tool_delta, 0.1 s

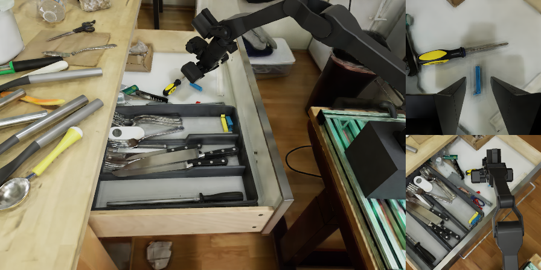R 18 540 760, -36 88 31, 64 -1 77, 36. Camera 408, 5 75 66, 100 -7 0

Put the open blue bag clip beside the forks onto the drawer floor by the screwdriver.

R512500464500500500501
